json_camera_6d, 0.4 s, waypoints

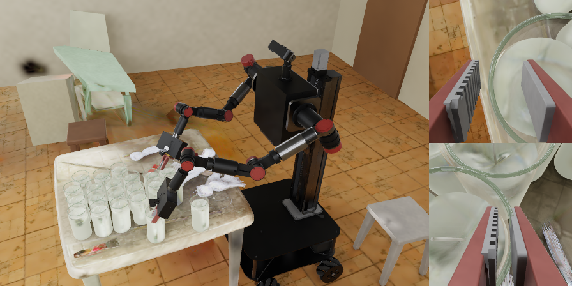R -255 113 1822, -43 90 7, -72 -39 57, 7. L -244 303 1541, -49 76 44, -14 -56 82, 28. Camera 1265, 0 -83 -56
{"right": {"position": [-0.255, 0.113, 1.822], "rotation": [-0.538, -0.196, -0.820, -0.724, -0.392, 0.568], "gripper": 0.007}, "left": {"position": [-0.244, 0.303, 1.541], "rotation": [-0.861, -0.340, -0.377, -0.137, -0.559, 0.818], "gripper": 0.028}}

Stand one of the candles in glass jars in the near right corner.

{"right": {"position": [-0.237, -0.019, 1.825], "rotation": [-0.525, -0.189, -0.830, -0.736, -0.388, 0.554], "gripper": 0.000}, "left": {"position": [-0.232, 0.213, 1.529], "rotation": [-0.864, -0.352, -0.361, -0.115, -0.560, 0.821], "gripper": 0.028}}
